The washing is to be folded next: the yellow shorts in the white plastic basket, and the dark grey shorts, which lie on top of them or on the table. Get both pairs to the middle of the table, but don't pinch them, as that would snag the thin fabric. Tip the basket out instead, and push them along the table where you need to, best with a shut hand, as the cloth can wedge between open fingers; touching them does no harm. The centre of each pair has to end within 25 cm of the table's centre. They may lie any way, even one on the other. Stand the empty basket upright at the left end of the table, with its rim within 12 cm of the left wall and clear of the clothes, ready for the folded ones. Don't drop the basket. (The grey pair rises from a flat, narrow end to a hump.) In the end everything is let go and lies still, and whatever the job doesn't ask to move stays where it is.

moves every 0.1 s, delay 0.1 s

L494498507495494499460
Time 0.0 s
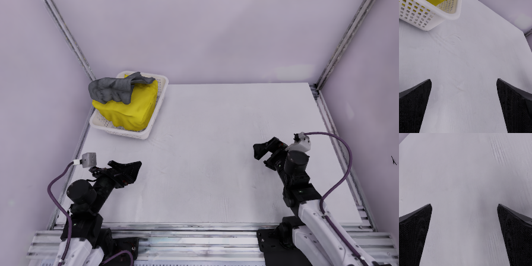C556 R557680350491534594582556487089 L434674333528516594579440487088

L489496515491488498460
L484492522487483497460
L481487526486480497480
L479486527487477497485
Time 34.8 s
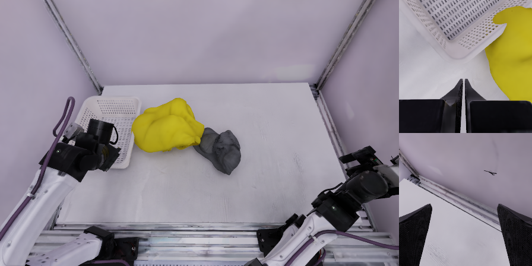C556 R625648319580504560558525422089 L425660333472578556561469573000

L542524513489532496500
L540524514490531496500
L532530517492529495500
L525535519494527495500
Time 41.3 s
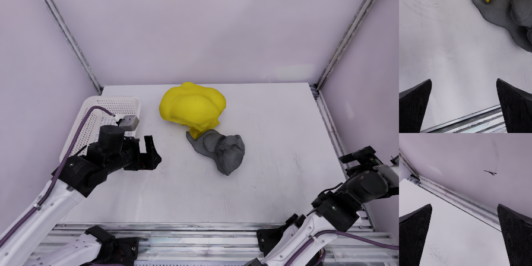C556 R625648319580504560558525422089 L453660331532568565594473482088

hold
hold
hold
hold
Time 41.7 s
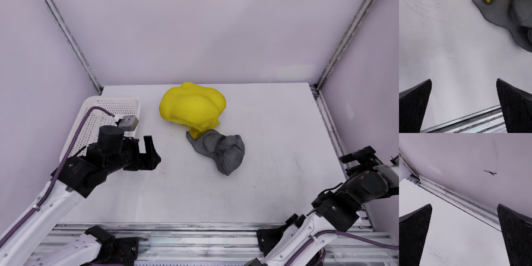C556 R625648319580504560558525422089 L453660331532568566595473482088

hold
hold
hold
hold
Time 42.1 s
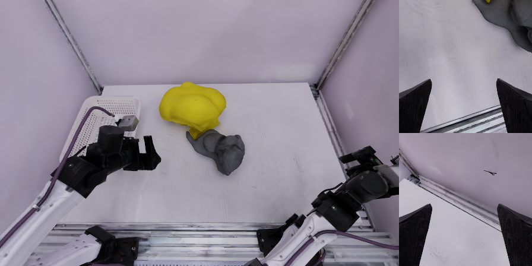C556 R625648319580504560558525422089 L453660331532568566595473482088

hold
hold
hold
hold
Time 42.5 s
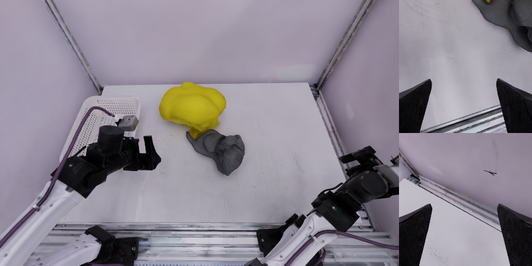C556 R625648319580504560558525422089 L453660331532568566595473482088

hold
hold
hold
hold
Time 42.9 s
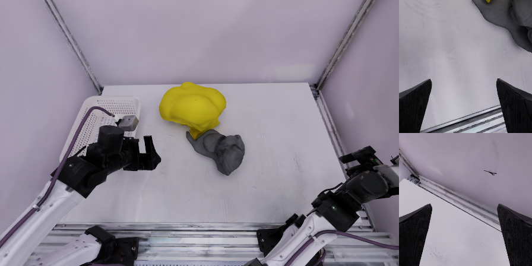C556 R625648319580504560558525422089 L453660331532568566595473482088

done
